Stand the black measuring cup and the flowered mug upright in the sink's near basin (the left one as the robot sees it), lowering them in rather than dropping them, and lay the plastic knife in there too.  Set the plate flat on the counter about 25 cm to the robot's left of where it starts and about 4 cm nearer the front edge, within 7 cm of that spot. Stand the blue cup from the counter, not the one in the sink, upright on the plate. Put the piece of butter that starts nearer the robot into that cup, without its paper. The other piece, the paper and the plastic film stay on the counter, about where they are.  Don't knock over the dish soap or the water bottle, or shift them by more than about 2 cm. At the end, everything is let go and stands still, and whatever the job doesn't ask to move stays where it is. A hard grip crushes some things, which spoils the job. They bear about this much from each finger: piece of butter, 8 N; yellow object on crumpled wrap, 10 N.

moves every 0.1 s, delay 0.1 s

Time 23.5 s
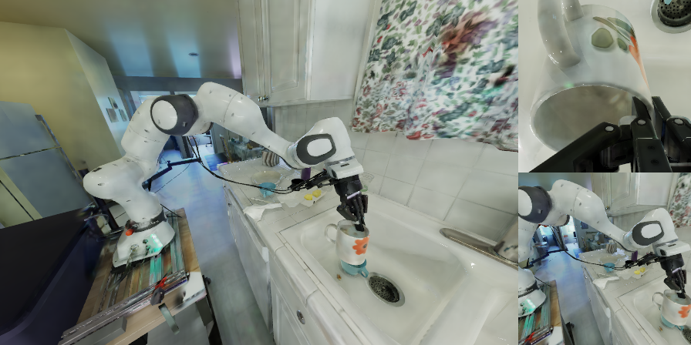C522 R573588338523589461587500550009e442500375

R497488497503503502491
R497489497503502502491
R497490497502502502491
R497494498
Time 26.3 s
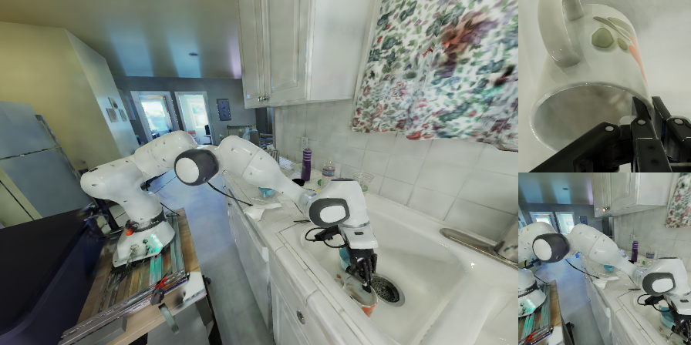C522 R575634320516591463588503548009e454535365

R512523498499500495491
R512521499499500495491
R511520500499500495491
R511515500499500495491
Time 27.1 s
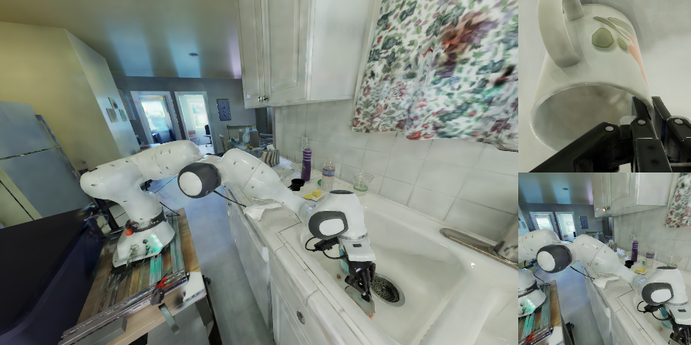C522 R576643319517591463588503548009e454544364

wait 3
R502500503500500499491
R505500504499500498491
R506499504
R508501504499500497491
R509503503498500496491
R508505501498500496491
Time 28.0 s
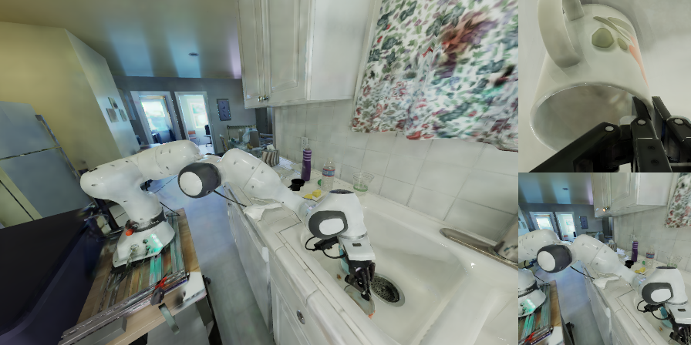C522 R576643320517591464588502548009e454544364

R508507500498500496491
R508507499498500496491
R508507499498500496491
R508507499498500496491
R508507499498500497491
R507507499498500497491
R506507499499500497491
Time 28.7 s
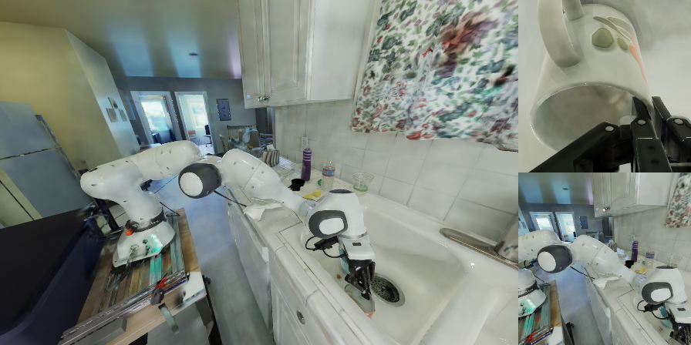C522 R577643321518591463587502548009e454545364

R500500500500500500491
R500500500
hold
hold
R499500500500500500517
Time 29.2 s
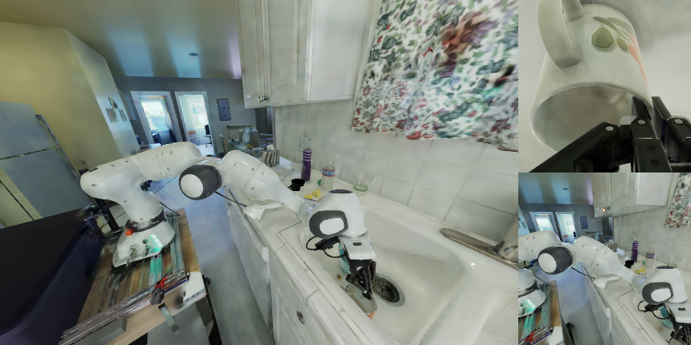C522 R578643321519591463587501549009e454546364

R499500500500500500517
R499500500500500500517
R499500500500500500508
hold
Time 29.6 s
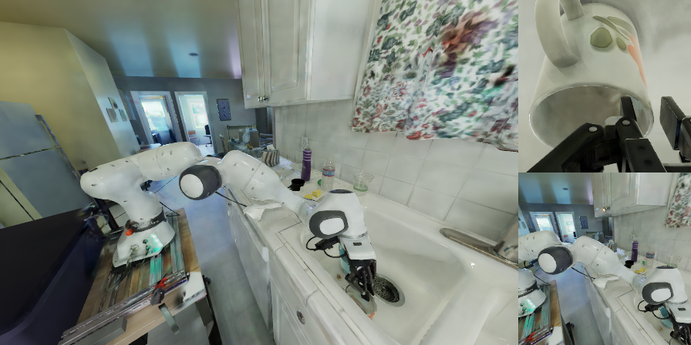C522 R578643321519591463587501549026e454546364

hold
hold
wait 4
R499493500
R500485499
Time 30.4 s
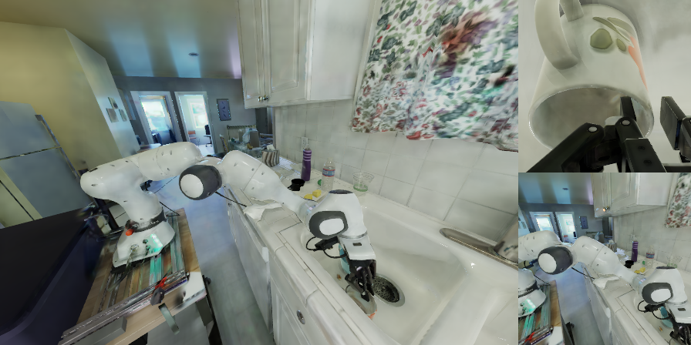C522 R578643321519591463587501549026e454545364

R500473499
R499463500
R498452503
R496444506
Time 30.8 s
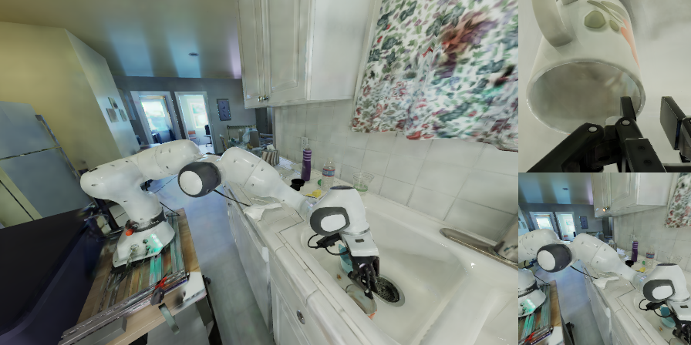C522 R580637320521590463587500549026e454542365

R488431516498495505500
R480420524496490507500
R470413534492484510500
R462409540490480511500
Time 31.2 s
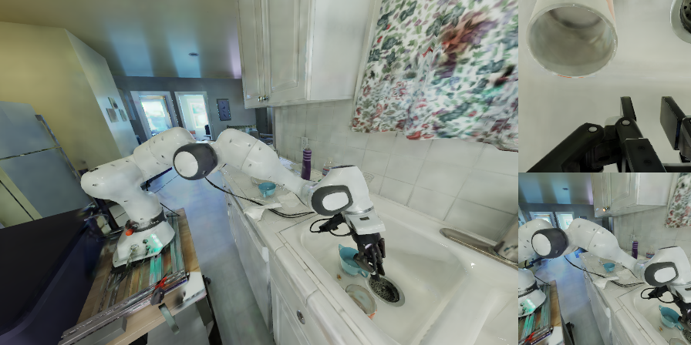C522 R582614325525589462583501555026e451525368

R451417549489476512500
R442426556488474513500
R433446566487473512500
R428462573487472511500
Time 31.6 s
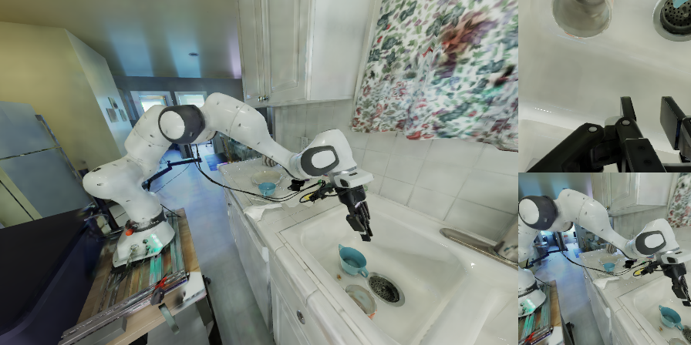C522 R574591340528586457567515572026e442501376

R426480579488472510500
R425490580488473510500
R426495579489474509500
R429495578489474507500
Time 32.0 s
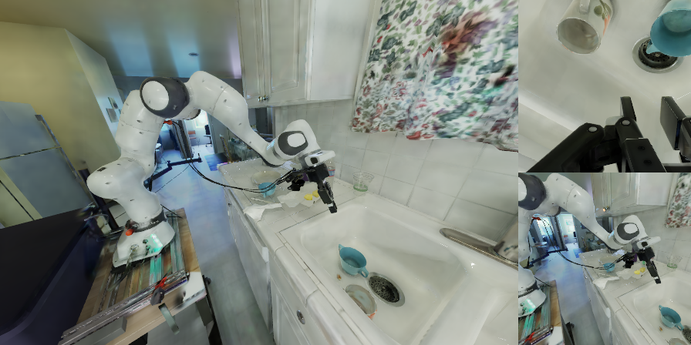C522 R557587366532583454543530585026e429485385

R432493577489475506500
R434492577489475506500
R436491577489475506500
R437490577488475506500
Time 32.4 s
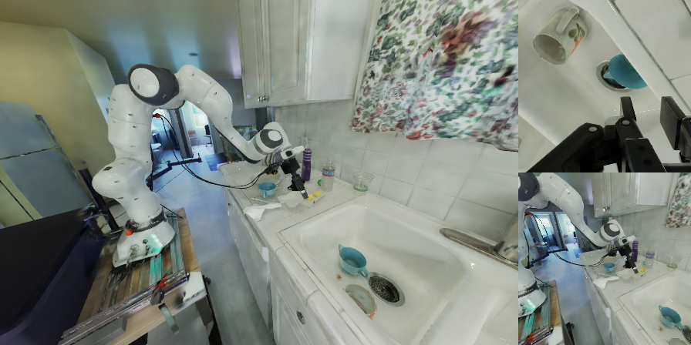C522 R542587388537581455521540589026e419477390

R438489575487476505500
R439488573487476505500
R441487572486476505500
R442487571486476505500
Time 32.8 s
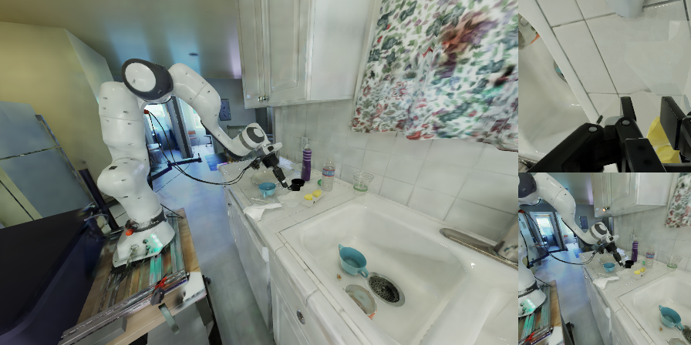C522 R523588417545579459493549587026e408472395

R444486571485475505500
R446487571485475505500
R448487571484474504500
R449487572484474504500
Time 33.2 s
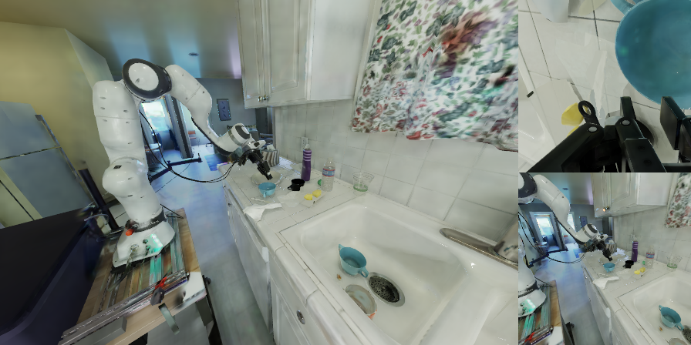C522 R508587439549578462472556578026e402470398

R450488572485474504500
R452488573485475504500
R454493574485475504500
R455499576485475504500
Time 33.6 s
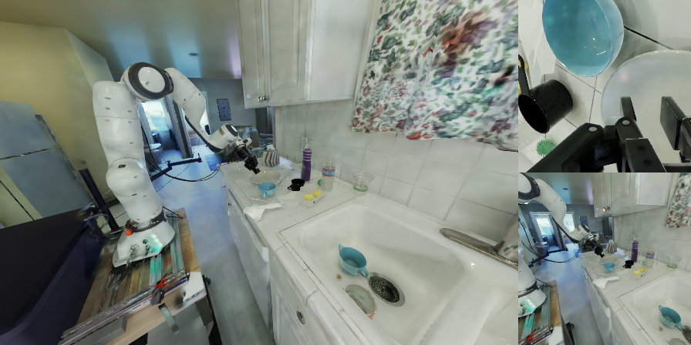C522 R490586463555576466451562561026e398470403

R461509570486478504500
R467517563487480504500
R480516547489485503500
R490512535491489501500
